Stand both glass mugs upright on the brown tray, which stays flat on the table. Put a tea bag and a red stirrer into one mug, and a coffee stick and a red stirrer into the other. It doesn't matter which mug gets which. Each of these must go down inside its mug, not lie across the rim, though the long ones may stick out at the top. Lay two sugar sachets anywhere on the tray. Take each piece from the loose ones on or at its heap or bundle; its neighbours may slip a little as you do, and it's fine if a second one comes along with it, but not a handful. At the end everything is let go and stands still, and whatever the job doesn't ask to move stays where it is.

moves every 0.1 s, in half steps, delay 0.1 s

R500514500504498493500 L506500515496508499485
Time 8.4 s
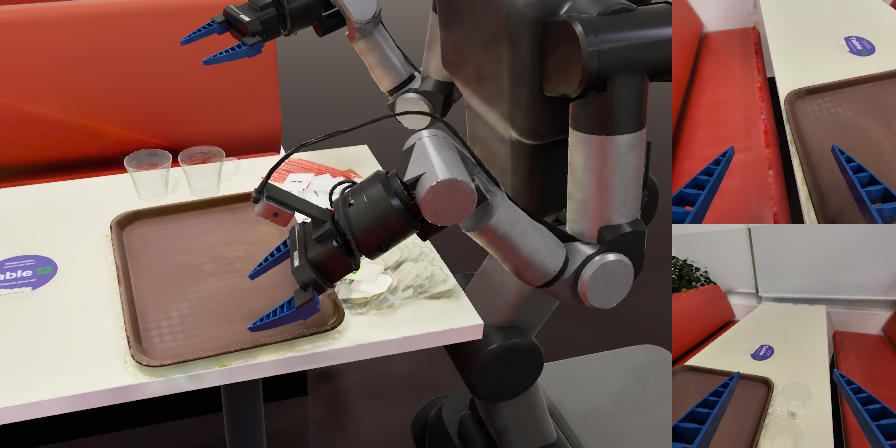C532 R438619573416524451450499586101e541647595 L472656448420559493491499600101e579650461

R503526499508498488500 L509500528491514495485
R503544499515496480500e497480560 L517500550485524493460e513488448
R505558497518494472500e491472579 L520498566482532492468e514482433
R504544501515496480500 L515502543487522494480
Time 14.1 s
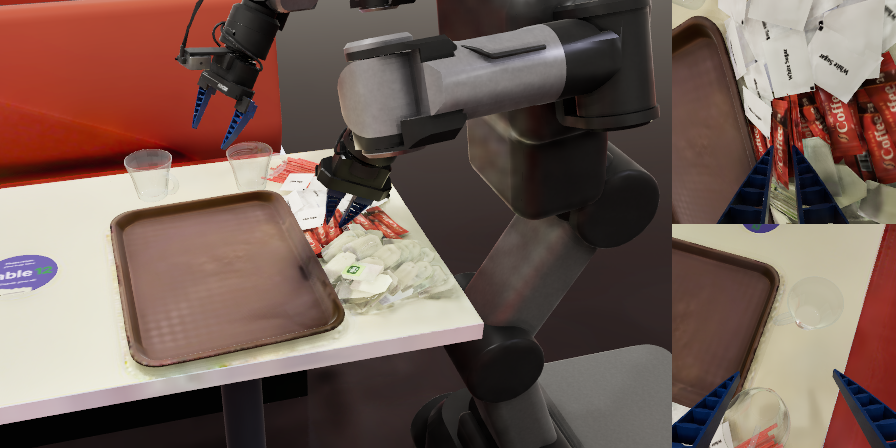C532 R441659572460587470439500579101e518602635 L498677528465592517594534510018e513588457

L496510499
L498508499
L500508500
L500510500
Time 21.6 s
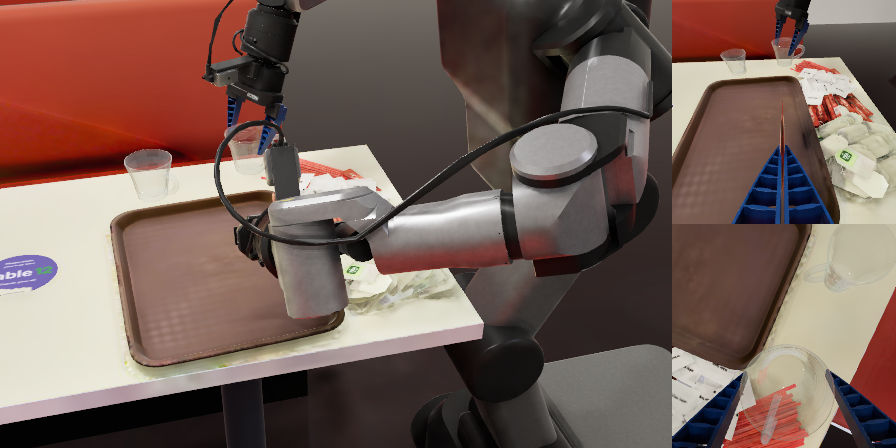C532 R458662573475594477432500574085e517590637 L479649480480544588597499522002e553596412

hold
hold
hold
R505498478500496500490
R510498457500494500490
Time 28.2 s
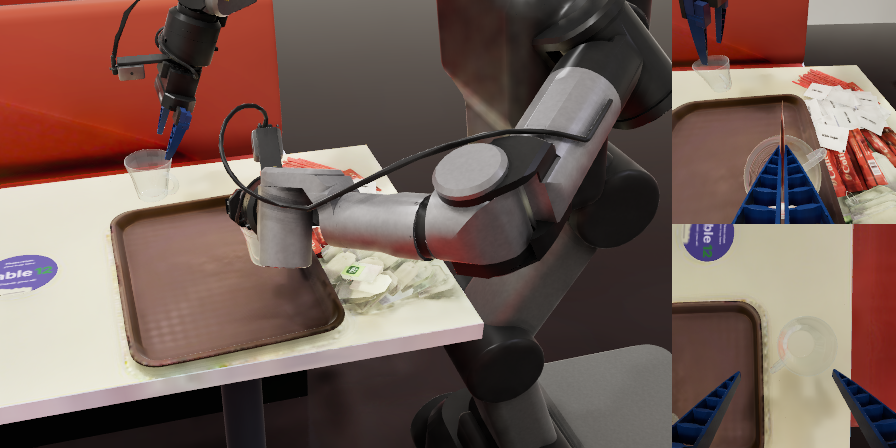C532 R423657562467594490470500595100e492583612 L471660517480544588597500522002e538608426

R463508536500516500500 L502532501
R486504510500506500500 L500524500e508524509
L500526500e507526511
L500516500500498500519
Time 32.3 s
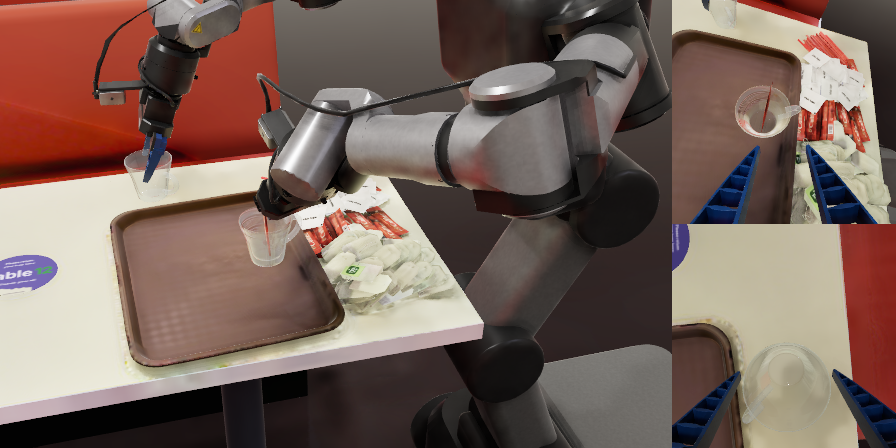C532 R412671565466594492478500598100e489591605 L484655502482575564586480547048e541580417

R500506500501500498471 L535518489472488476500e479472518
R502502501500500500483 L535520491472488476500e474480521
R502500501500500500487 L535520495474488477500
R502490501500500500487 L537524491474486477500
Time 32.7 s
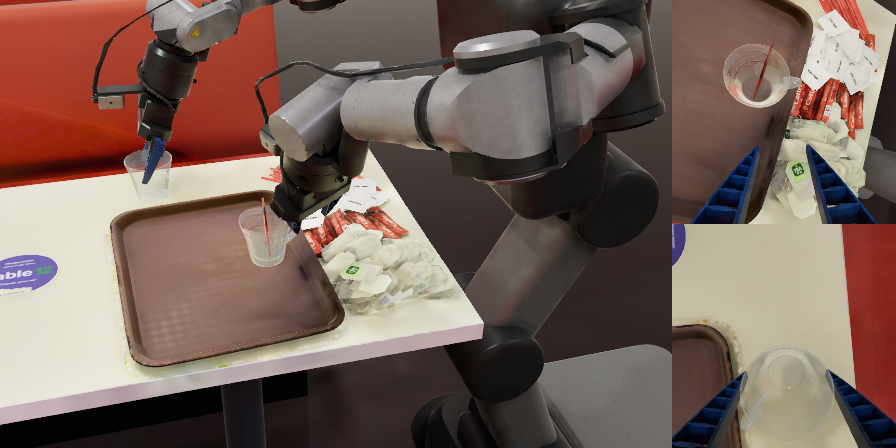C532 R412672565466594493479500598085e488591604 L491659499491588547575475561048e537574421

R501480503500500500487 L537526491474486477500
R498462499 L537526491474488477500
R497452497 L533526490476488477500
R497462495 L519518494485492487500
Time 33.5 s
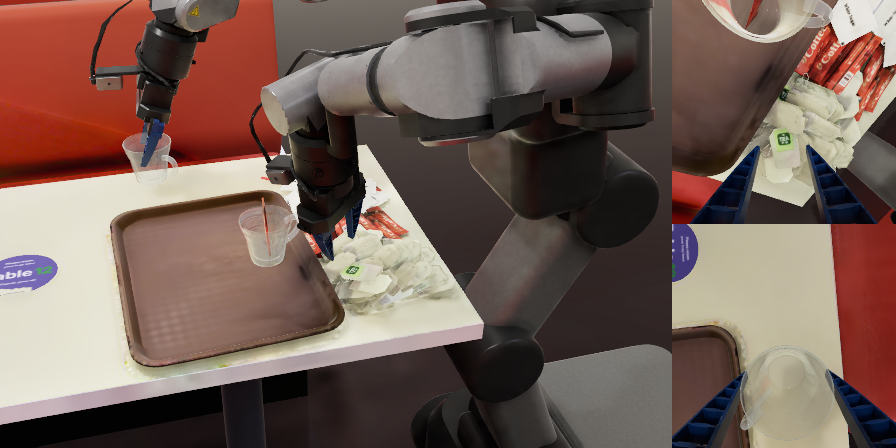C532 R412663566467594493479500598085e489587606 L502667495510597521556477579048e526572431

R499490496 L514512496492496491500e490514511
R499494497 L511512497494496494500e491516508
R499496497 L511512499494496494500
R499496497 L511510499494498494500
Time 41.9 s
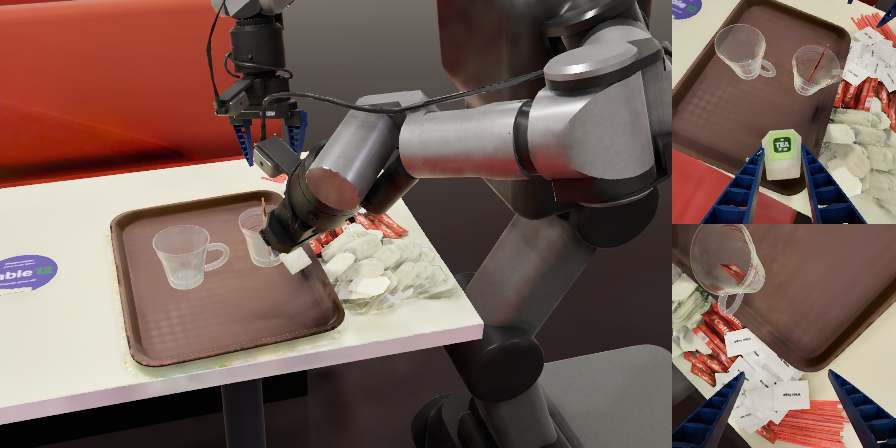C532 R472663554510596473416523549091e500580625 L481653477464576554576491564037e558576408

R535538558501500490500 L455494477515502518490
R525526538502500494500 L473500487509500509490
R516520527501500496500 L470500488509500509490
R513516519499498496500 L461496489512504515490
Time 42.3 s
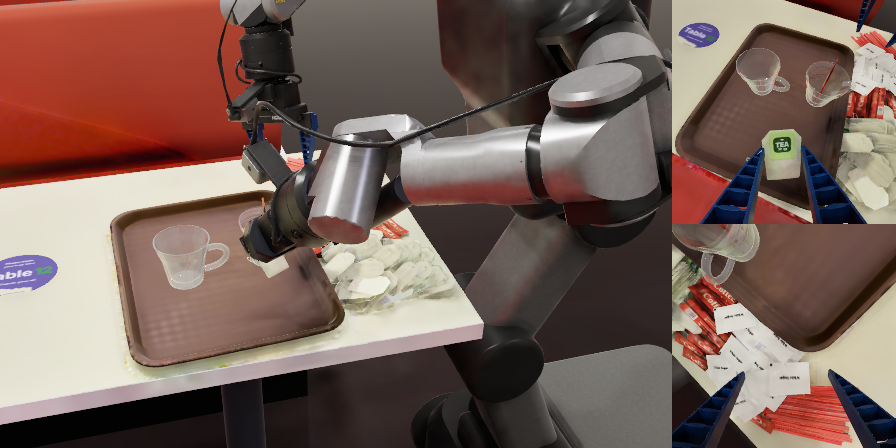C532 R477668562514596474417526549091e504580628 L474652473458568560578494562037e559580408

R514516522 L463498485513502513490
R511514518 L472500489509500509490
R510512514 L479502493506500508490
R506506506 L483502494506500506490
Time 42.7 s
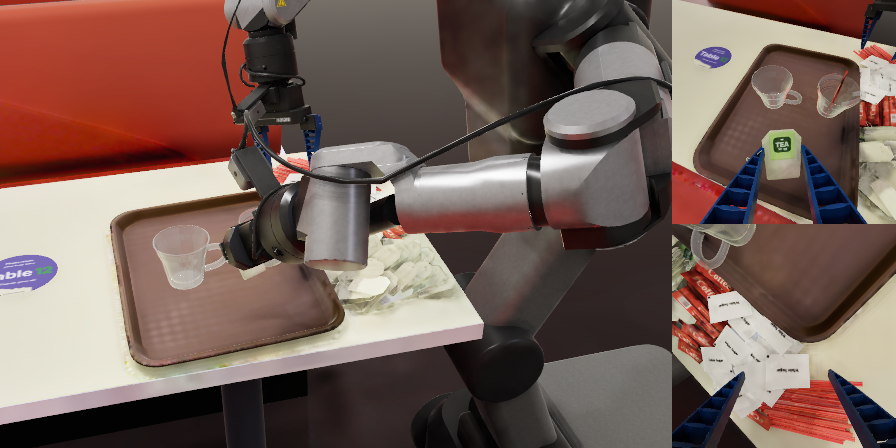C532 R479671566516595474417527549091e505580630 L467651470453559565580498560037e559587408

R501502503 L487500496507500504490
L487502496505500504490
L488502498503502503490
L488502498503502503490
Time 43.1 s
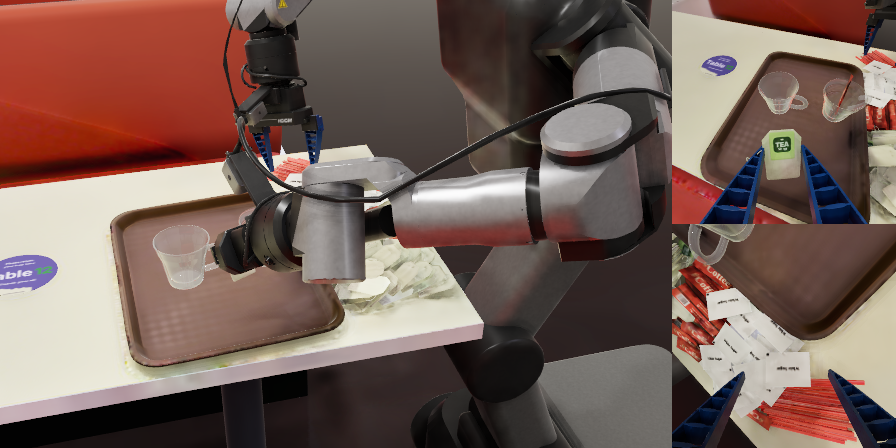C532 R479672566516595474417527549091e506580630 L465651469451556567581499559037e558590409

L489500496503500503490
L492502497503500503490
L496502501e501518503
hold
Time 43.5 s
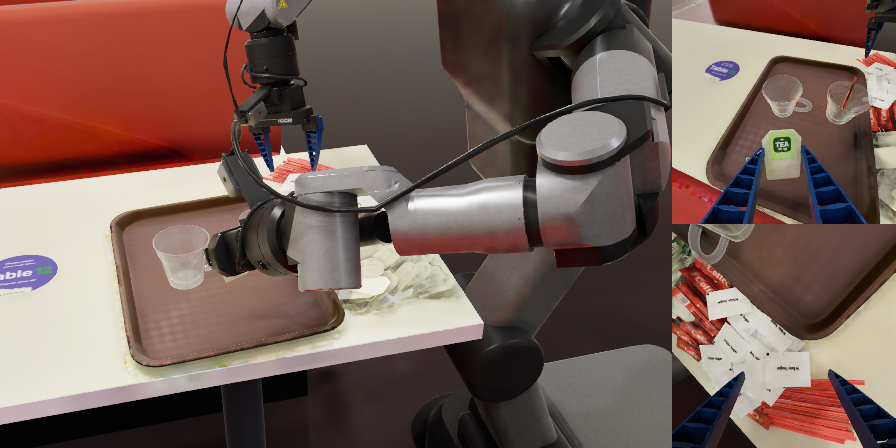C532 R480672566516595474417527549091e506580630 L463650469451554568581500559037e558592409

hold
hold
hold
hold
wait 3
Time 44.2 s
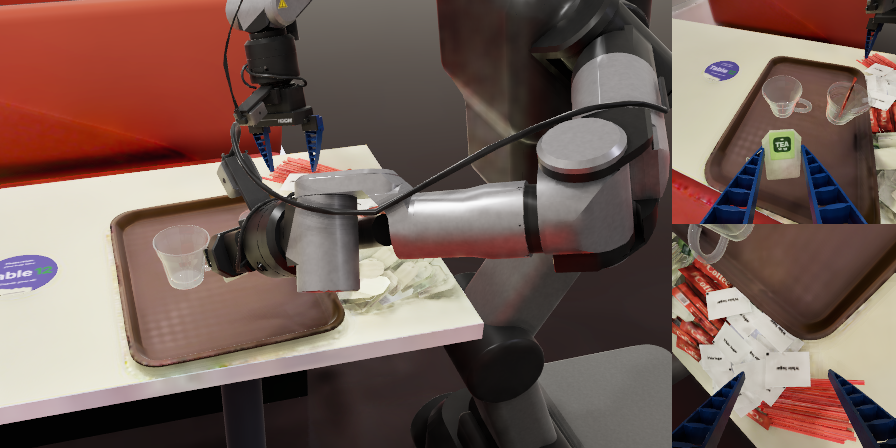C532 R480672566516595474417527549091e506580630 L463651469451553569581500559037e558593409

hold
R503504505501500498481
R505508510501502498481
R506514506501502498486
R508520503500500500495
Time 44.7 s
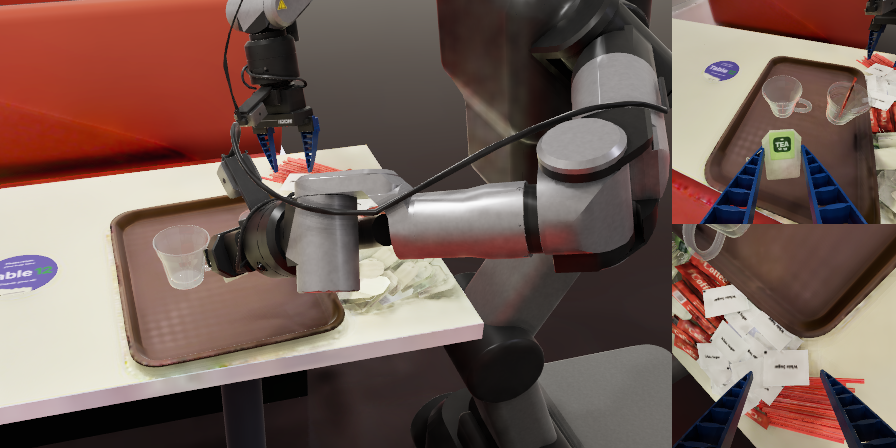C532 R480673567516595474418528549071e506581630 L463651469451553569581500559037e558593409

R506522496
R508522494
R506518494
R505516497
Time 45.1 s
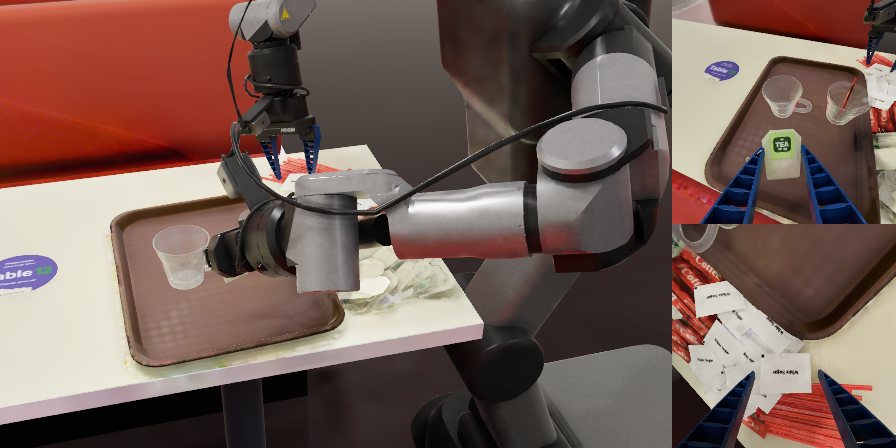C532 R481677566516595474417527549069e506582630 L462651469451553569581500559037e558593409

R503510499
R503506499
R501502498500502500479
R501502498500502500479
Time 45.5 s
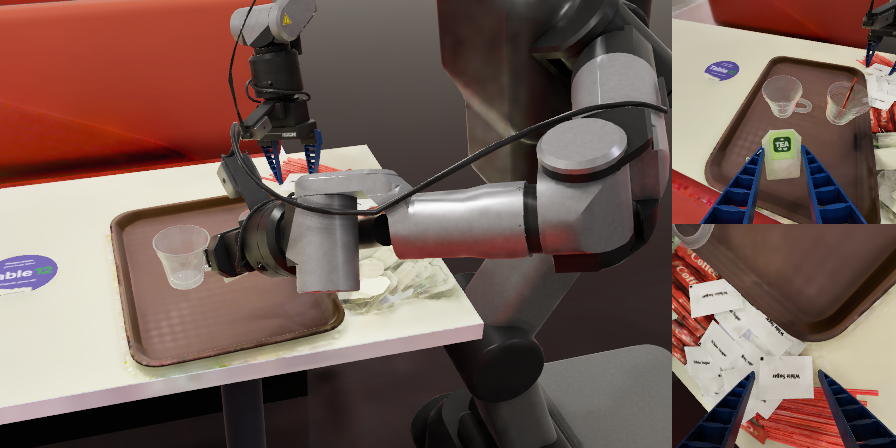C532 R481678566516595474417527549065e505583630 L462651469451553569581500559037e558593409

R500500500501500498488
R503500499501500498492
R499486497500500500492
R495474496500500500493
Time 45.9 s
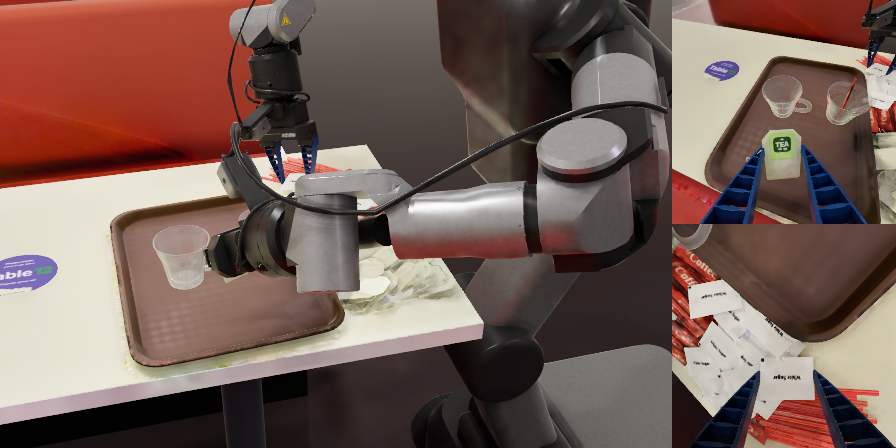C532 R481678566517595474418528549056e505583630 L462651469451553569581500559037e558593409

R492458497
R494450498
R494466498
R497486497
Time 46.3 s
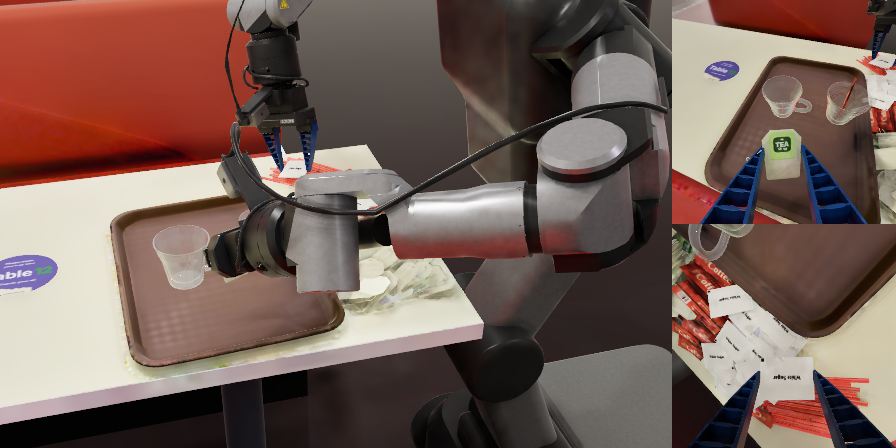C532 R481671566517595474418528549056e506580630 L462651469451553569581500559037e558593409

hold
hold
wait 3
R490500492496496505490 L484502522
R480500483493490508490 L466502546
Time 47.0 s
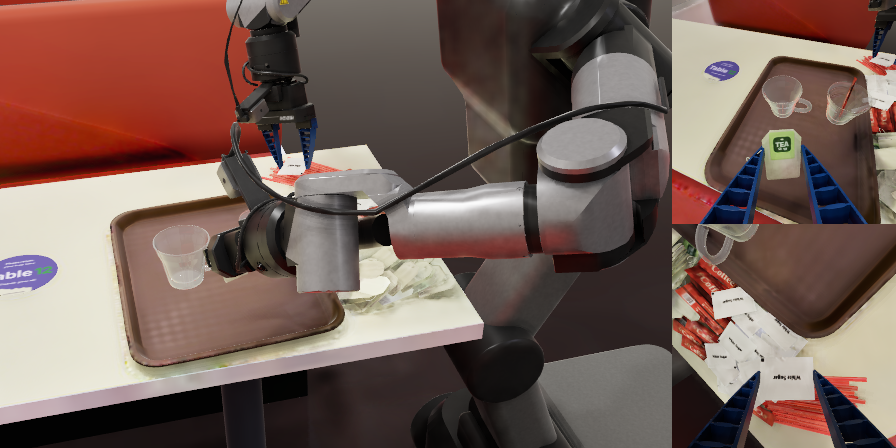C532 R480670565516595474417527549056e506580630 L462651469450553568581499559037e557594410

R470502475489486513490 L458500562
R464502469489484515490 L456500561
R469504473491486514490 L464500551
R470504471489484513490 L464500551
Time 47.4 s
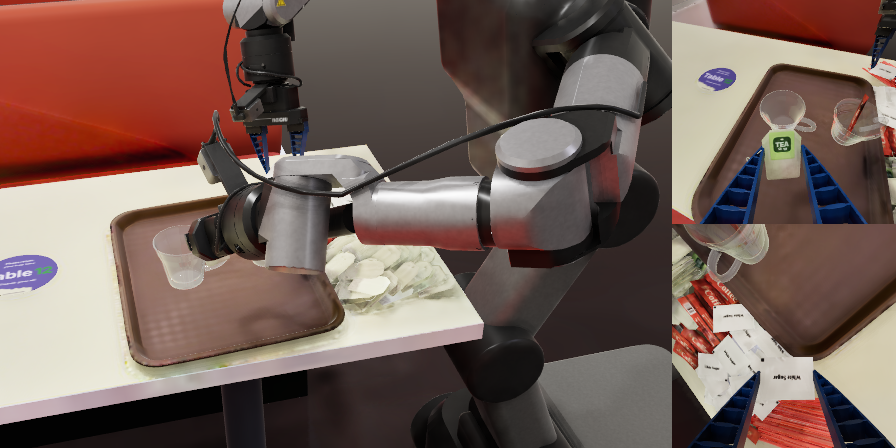C532 R474670559510594468410522537056e504581629 L453651482451553569581499559037e547596415

R465506467489482515490 L459500554
R469506473489486513490 L463500553e460516531
R468508470489484513490 L462500551e461518534
R464512469489484513490 L460500556
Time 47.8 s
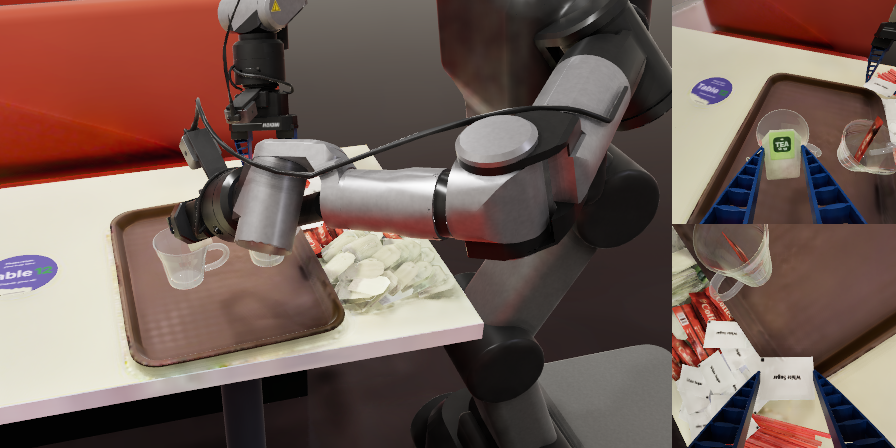C532 R467671553504592462404515524056e503584627 L446652492451554568581499559037e539598421

R468510468490486511490 L463498553
R461514466489484515490 L470510545
R451520456485480518490 L470522539
R470516471492488512490e492536485 L483516526
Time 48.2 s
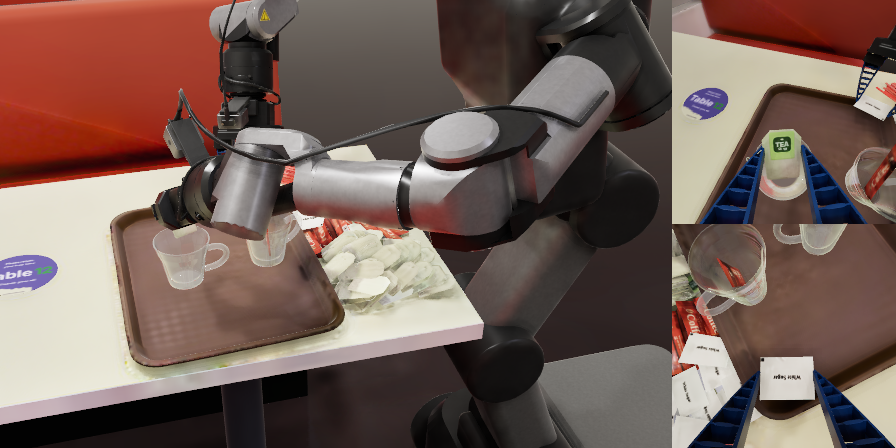C532 R460673547500589455401506512056e501588624 L440654500451553569581499559037e533600427

R481522481494492506490e497534489 L492526510
R479530480493490508490 L495544503
R485540487496496505490 L499554504
R497542495 L499550502
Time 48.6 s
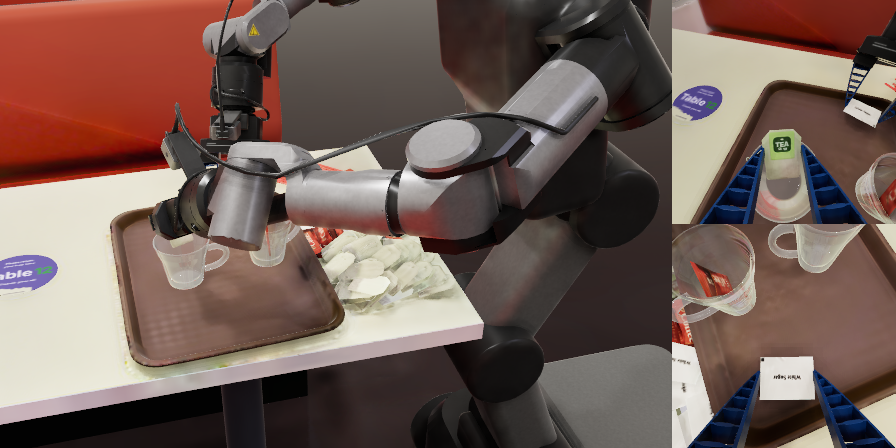C532 R454678541497587450400499504056e499595621 L438662503451553569581500558037e530605432

R504534501 L500540500
R501524503 L502534501
R499512502500500500515 L500516500502500501514e506520508
R501508503501500498515 L502504501501500498511
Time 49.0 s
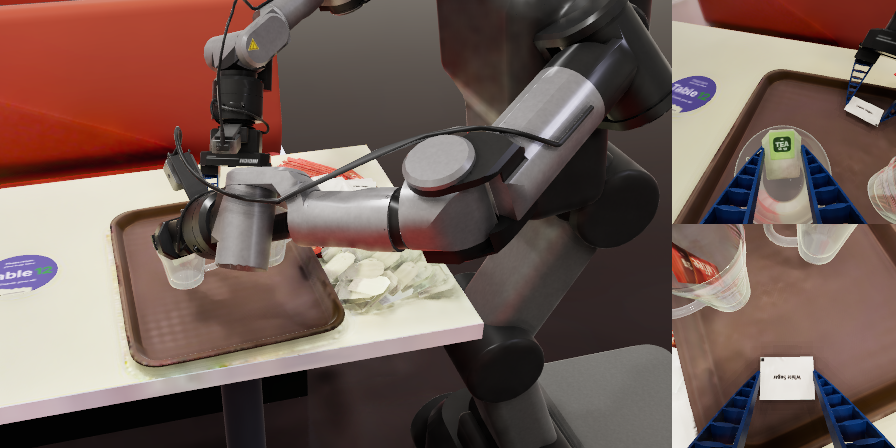C532 R454682541497587450400500505057e499598620 L438668503450553569581500559038e531609434

R501504503500500500511 L503506499501500498508
L503508497
R502494501 L507494492
R500486500 L511482487
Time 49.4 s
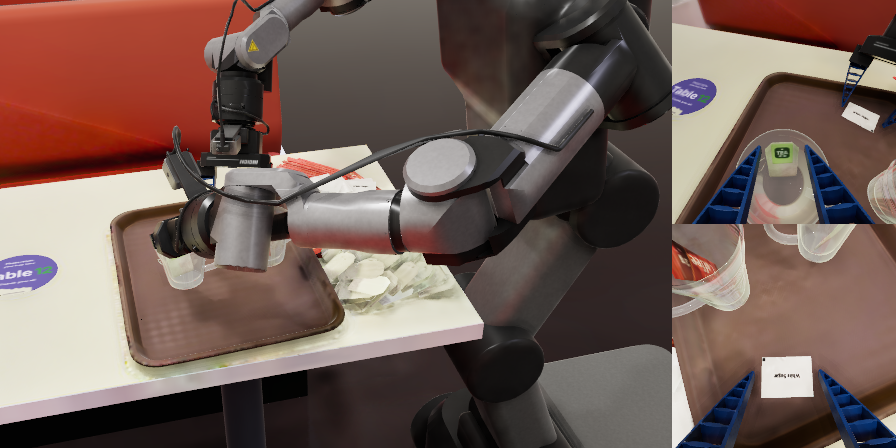C532 R455683542498587450400500505069e499597620 L438667503451552569581499559046e532609433

R498466499 L517452474
R498448499 L522430465
R498458499 L516442470
R498476499 L510468482
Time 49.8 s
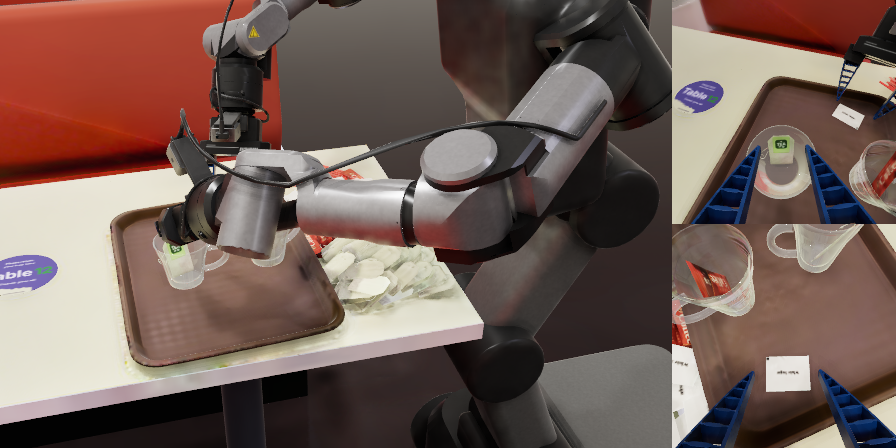C532 R454675542497587450400500505069e499594621 L442657498450553569581499559046e534604427

R501490498 L508480490
R499490497e500506500 L506482489
R501492498 L504482493
R503494499 L504484495
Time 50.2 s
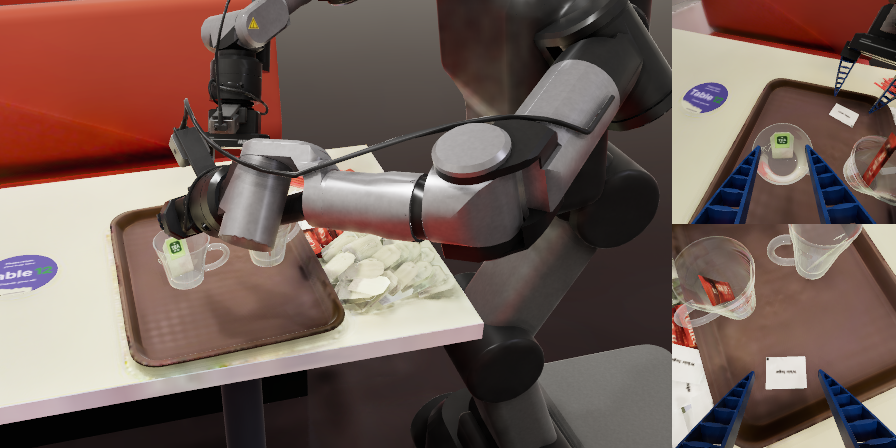C532 R454673542497587450400499505069e500593622 L443654496451553569581499559046e536601424

R502496501 L502486494
R499496502 L502486494
R500494500 L504486495
R500496500 L501490496
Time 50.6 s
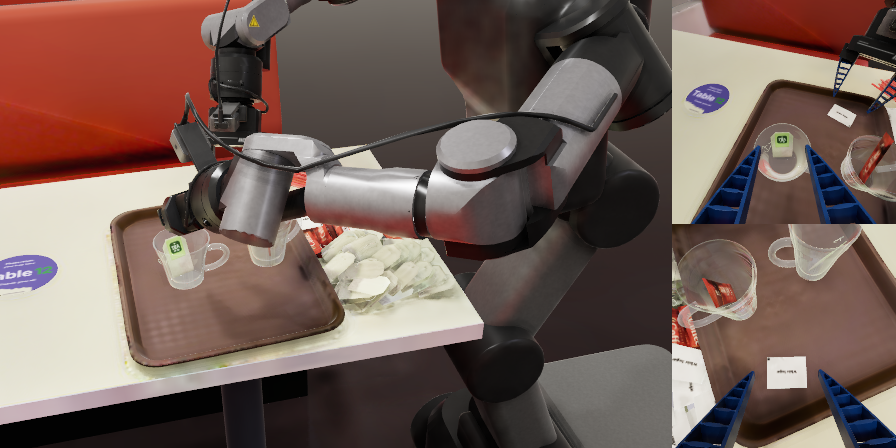C532 R455672542497587450400500505069e500593622 L444652495451553569581499559046e537600423

L501494498
L501496498
L499496497
L499496497
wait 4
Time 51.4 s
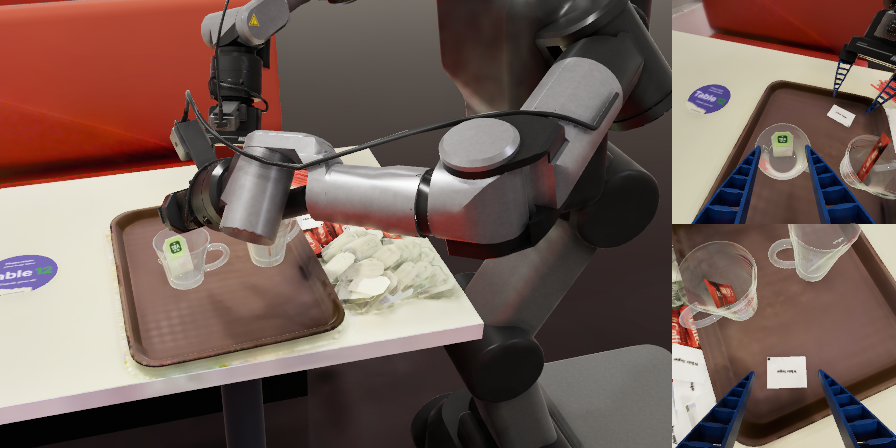C532 R455672542497587450400500505069e500593622 L444651495451553569581499559046e538599422

hold
R507496504502492501500 L514496484
R514492509504484501500 L527492465
R519490513503478503500 L535490446
R522490516505474504500 L540488442
R520492517506476502500 L536490449
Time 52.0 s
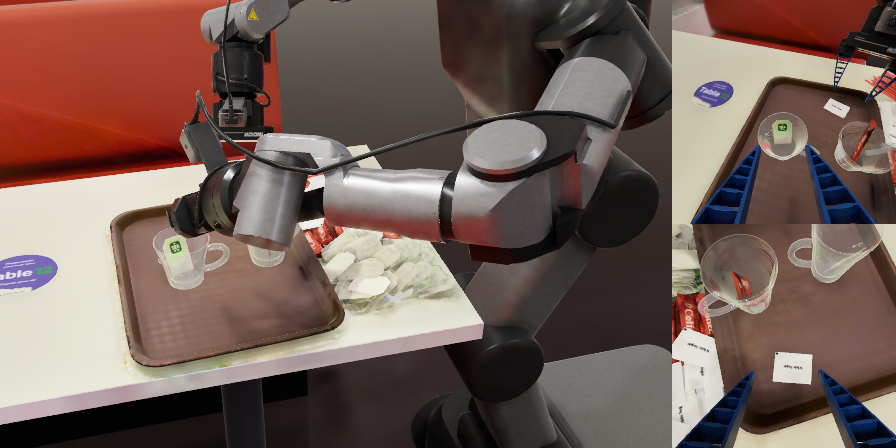C532 R458671544503588453401498489069e500592623 L450648486451553569581500558046e544597417

R518492515503476503500 L538492449
R520492517505476504500 L541490446
R522494518505478504500 L537492445
R524492516505472504500 L536492449
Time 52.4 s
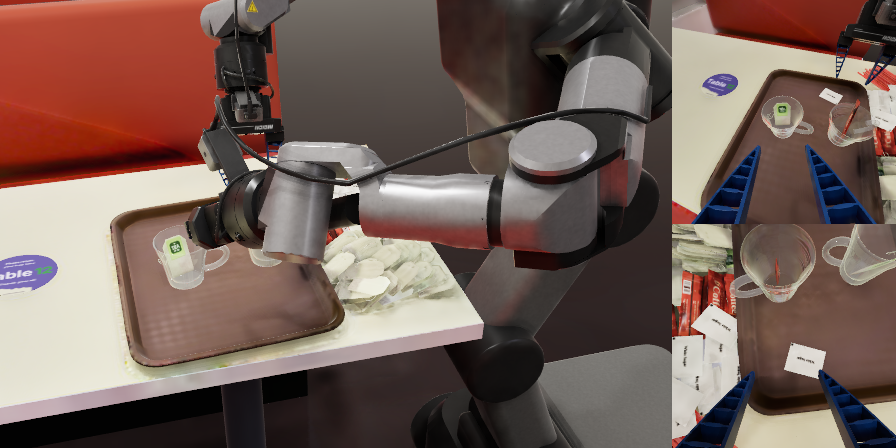C532 R462669547508589456403496474069e500590624 L457646477451553569581500558046e552595412

R528494522507466504500 L539490448
R530494523507464504500 L524494466e533504490
R532496523507464504500 L508500488e514510496
R532498525507464504500 L503502503
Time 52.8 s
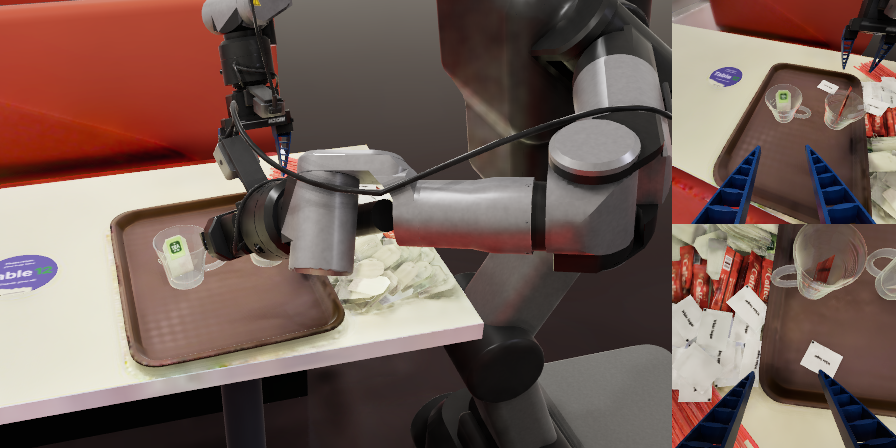C532 R469668552516592464414495448069e501589624 L462644468450553569581500559046e559594409

R532498525507462504500 L501504503
R532500525507462504500
R532502525507464504500
R532504525507464504500
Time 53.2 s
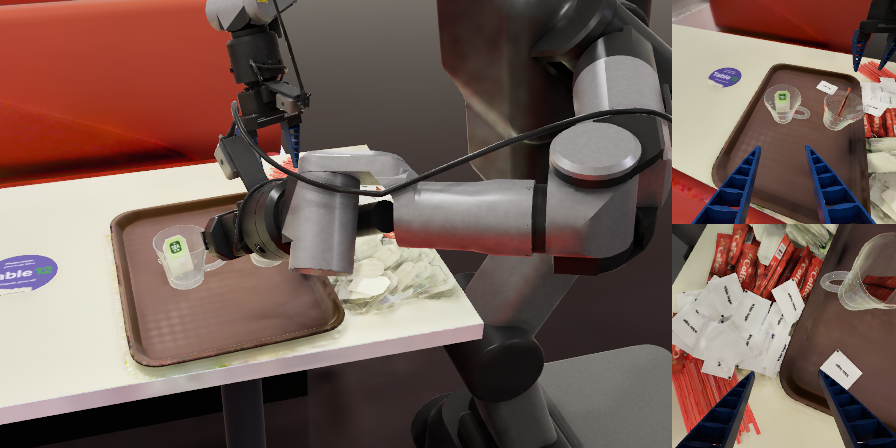C532 R475668557522594473432495427069e501587625 L462644469451553569581499558046e559594409

R532506525509464505500
R532508525508464507500
R530508523507466504500
R520506517504478501500
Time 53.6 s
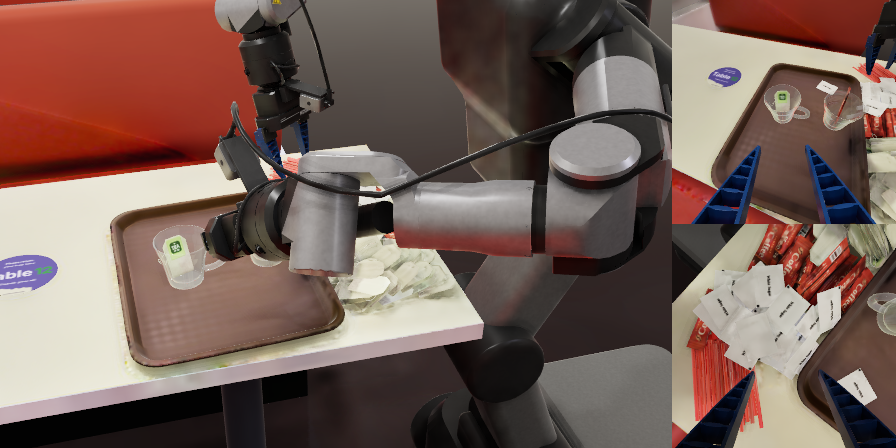C532 R481669561523596483450497413069e501586625 L462644469451553569581499559046e559595409

R515506513504482501500e498482499
R515506513503482503500e496478499
R513504513503482503500
R511504512503486503500
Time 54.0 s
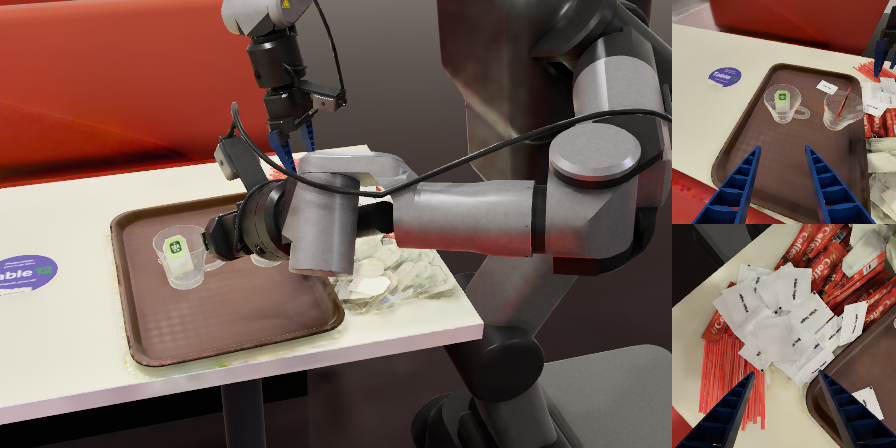C532 R485670564524596489464498407069e501584626 L462644469451553569581499559046e559595409

R509504509504490501500
R508504507504490501500
R508504507502488501500
R510506508502488501500e497484497
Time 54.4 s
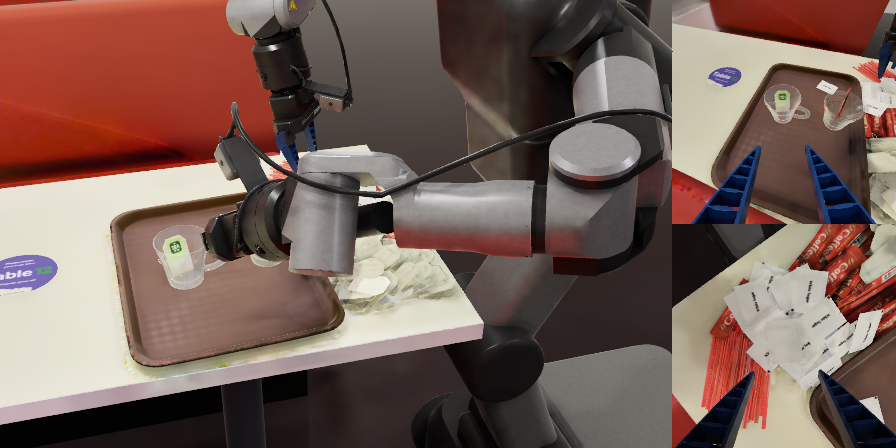C532 R486670565524597492471499404069e501583626 L462644469451553569581499559046e559595409

R508506509502492501500e497482497
R503500505
hold
hold
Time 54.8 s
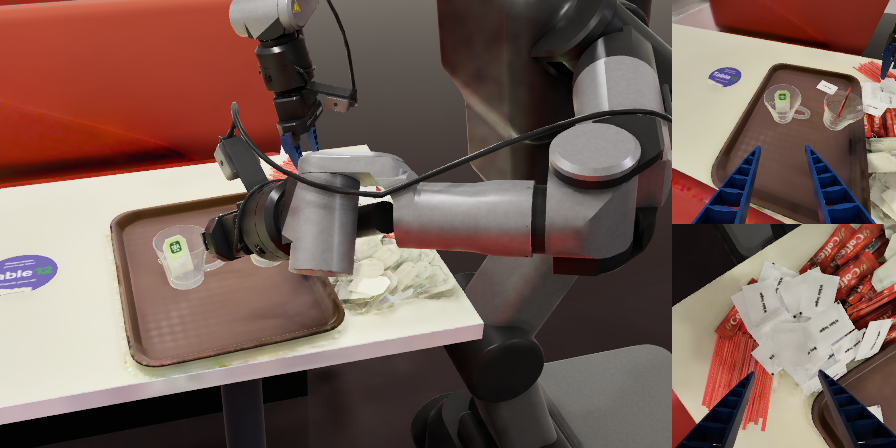C532 R487671566524597494475500403069e501581625 L462644469451553569581499559046e559595409

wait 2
R501504498501500503492
R504508495503500505492
R505510491502500507495
R505510491500500506500
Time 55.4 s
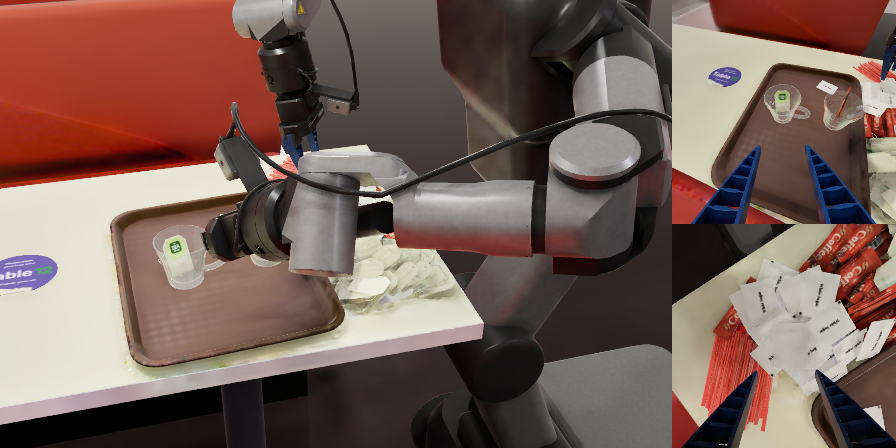C532 R488672566521598495474500403062e501581625 L462644469451553569581499559046e559595409

R506512494501500504494
R506514496503500505494
R506512496e494494494
R506508496e496492494
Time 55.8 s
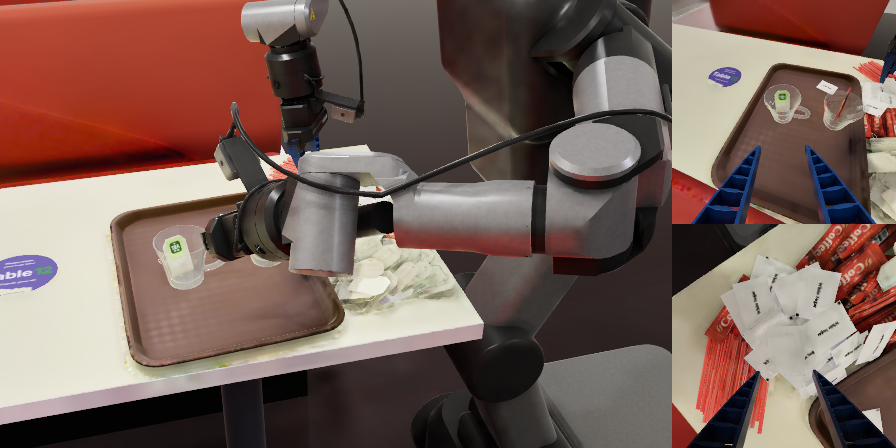C532 R489675564517598495475500403057e500582625 L462644469451553569581499559046e559595409

R501508498
R501512498
R502512501
R502512501
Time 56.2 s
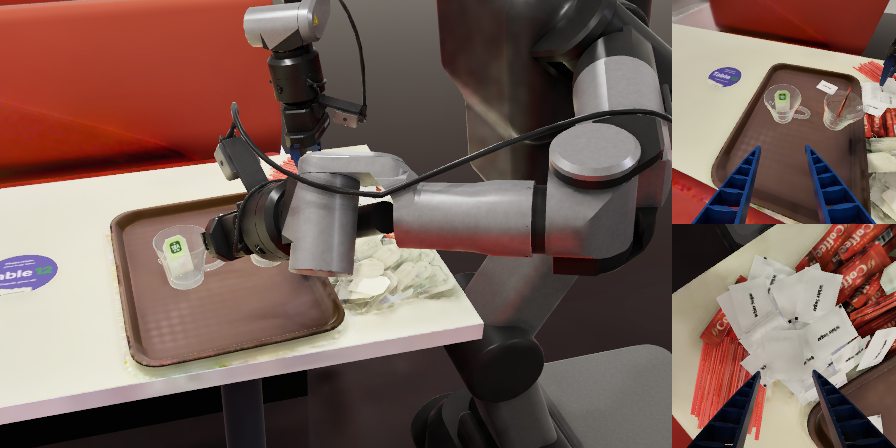C532 R489676564517598495475500403057e499582624 L462644469451553569581499559046e559595409

R502510501
R502510501
R499510502
R500508500
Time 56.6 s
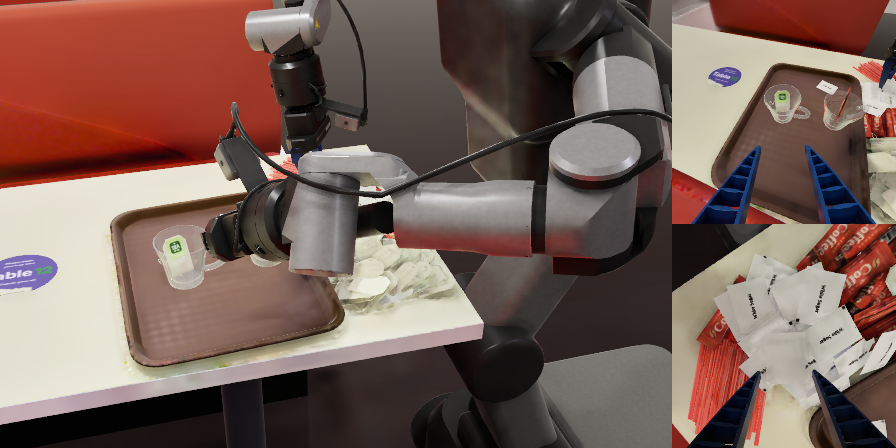C532 R489677564517598495475500403057e499582624 L462644469451553569581499559046e559595409

R500508500
R500506500499500502476
R499504502500500500476
R500500500500500500486
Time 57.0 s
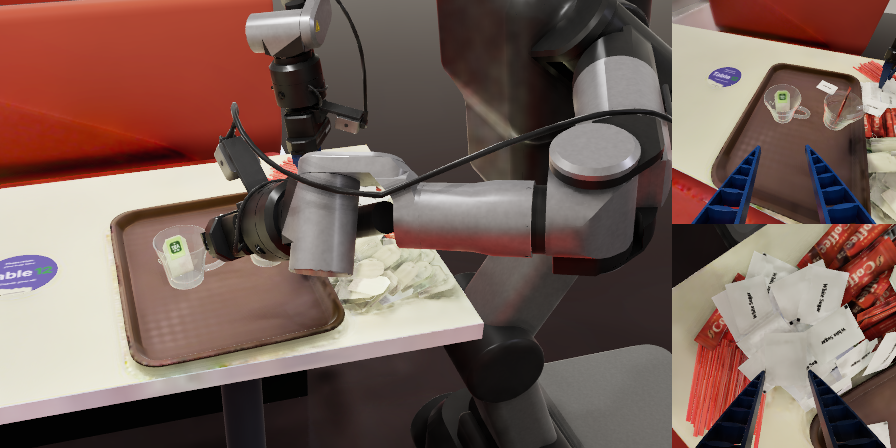C532 R489678564517598495475500403042e499583624 L462644469451553569581499559046e559595409

R500500500500500500491
R500500500500500500491
R500500500500500500492
hold
R500496500
R500490500
R500488500
R498486499
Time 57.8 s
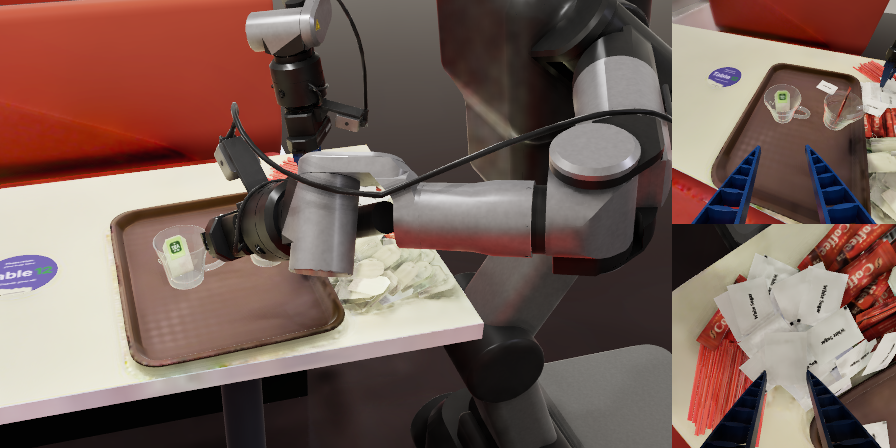C532 R489677564517598495475500403042e500582624 L462644469451553569581499559046e559595409

R498486499
R498486499
R500486500
R500484500
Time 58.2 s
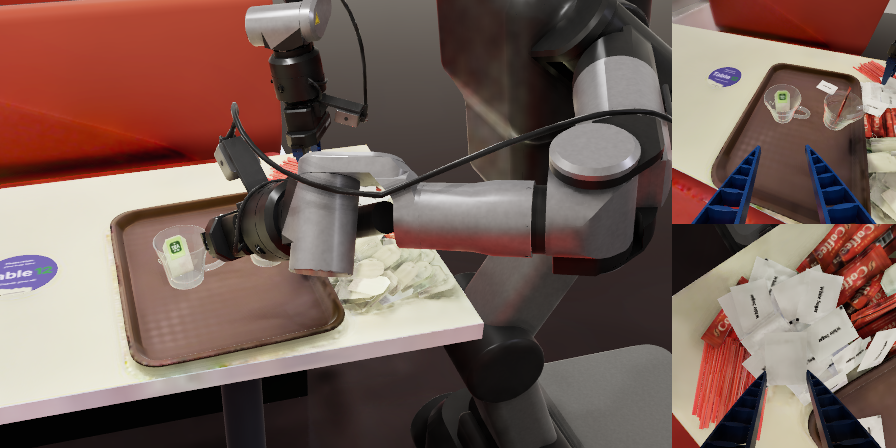C532 R489675564517598495475500403042e500581624 L462644469451553569581499559046e559595409

R498484499
R498486499
R500486500
R500490500
